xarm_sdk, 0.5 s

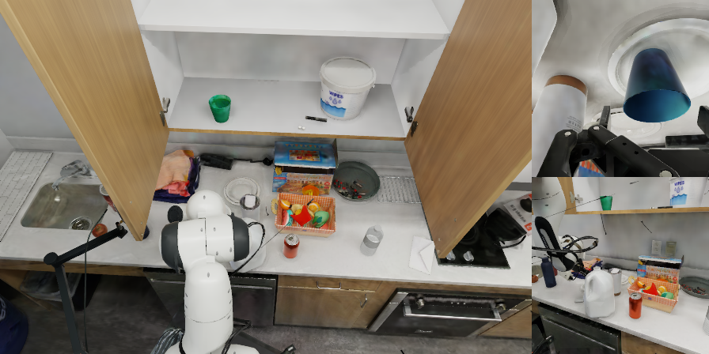R 544 354 102, 57 0 -82, -2 100 -2, 87. Camera -104 -195 1374, 58 26 -77, 42 -91 0
arm.set_servo_cartesian([543.9, 354.3, 101.8, -178.8, 34.8, -177.9])
arm.set_gripper_position(847)

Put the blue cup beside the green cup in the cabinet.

arm.set_servo_cartesian([554.1, 363.5, 108.2, -179.9, 35.8, -179.1])
arm.set_gripper_position(850)
